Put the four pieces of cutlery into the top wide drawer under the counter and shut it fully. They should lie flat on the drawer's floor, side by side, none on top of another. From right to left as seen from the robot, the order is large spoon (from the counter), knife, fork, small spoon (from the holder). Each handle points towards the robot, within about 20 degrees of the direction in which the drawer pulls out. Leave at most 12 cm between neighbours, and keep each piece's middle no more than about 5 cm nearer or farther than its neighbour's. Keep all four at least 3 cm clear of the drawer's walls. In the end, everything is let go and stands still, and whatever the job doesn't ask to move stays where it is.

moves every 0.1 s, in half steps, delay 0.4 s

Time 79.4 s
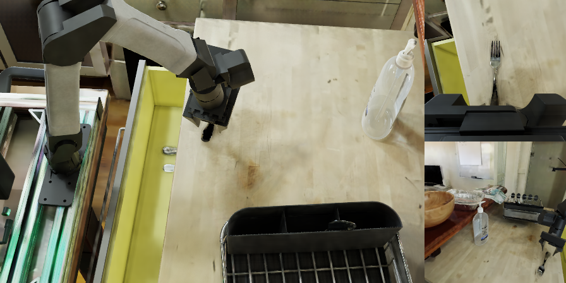C558 R501750412512593534595500468049

R493518492495504504500
R493518492495504504500
R493516492494504506500
R492512493495504504500
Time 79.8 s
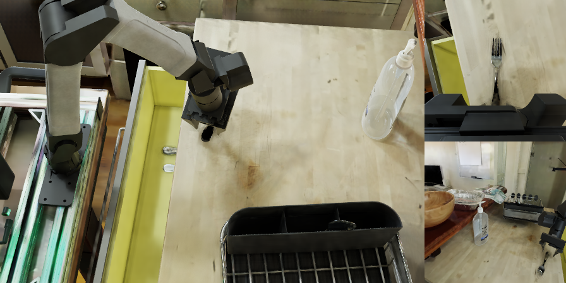C558 R501752412511593534595500468049

R494508494
R496508495
R496508495
R495508497
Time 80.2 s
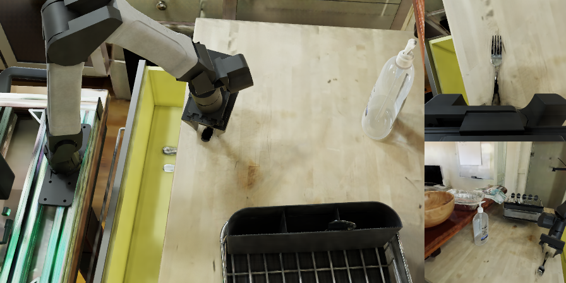C558 R500753411511594533594501467049

R495508497
R495508497
R496508495
R495508497
R495508497
R495508497
R495508497498500504460
R495508497498500504460
R495508497498500504461
R493502496499498502481
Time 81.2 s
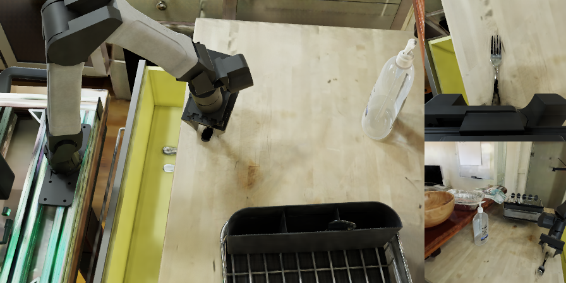C558 R500753411511594533594501467049

R495502497499498502482
R495502497499498502482
R495502497499498502482
R486482492497498505490
